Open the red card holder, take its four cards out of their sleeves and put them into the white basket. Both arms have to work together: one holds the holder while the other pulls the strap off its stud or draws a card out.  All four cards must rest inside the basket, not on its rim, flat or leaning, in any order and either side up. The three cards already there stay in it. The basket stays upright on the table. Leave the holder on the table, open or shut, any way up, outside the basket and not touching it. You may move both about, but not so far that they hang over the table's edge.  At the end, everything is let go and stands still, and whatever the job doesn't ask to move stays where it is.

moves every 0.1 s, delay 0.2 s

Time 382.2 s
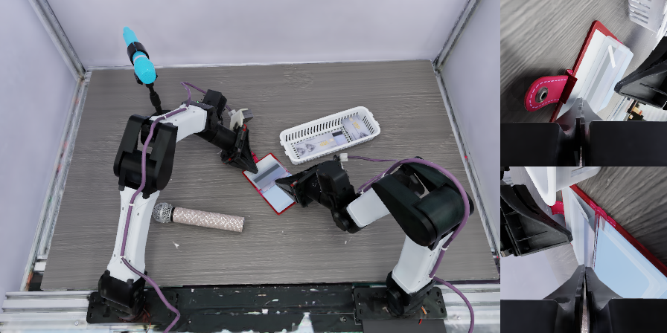C561 R515736369446552567532586459000 L501739380578560482559420491000

R501504499 L499504501
R500503500 L499504501
L499504501
L499504501
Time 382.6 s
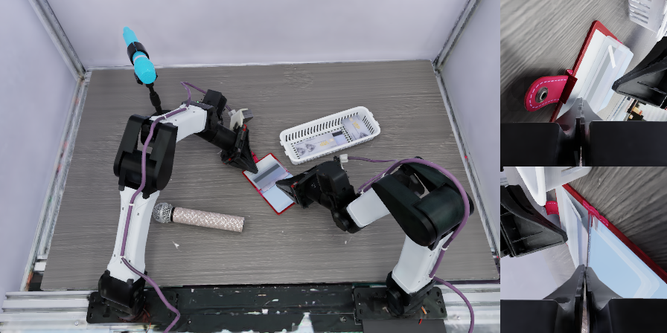C561 R515738368447554566533584458000 L501739380578560482559420491000

L499504501
L499504501
L499504501
L499504501
L499504501
R499499502 L499504501
R499498502 L499504501
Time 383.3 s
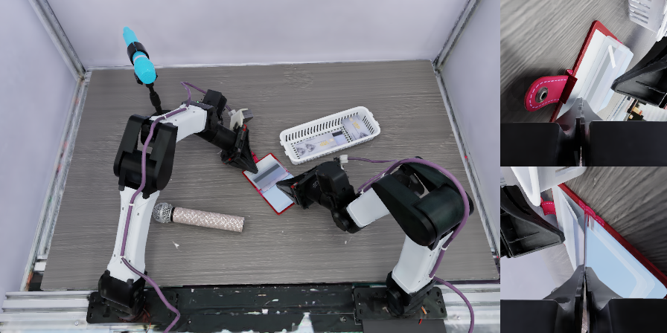C561 R516738368447554565534584457000 L501739380578560482559420491000

R499498502 L499504501
R499498501 L499504501
L499504501
L499504501
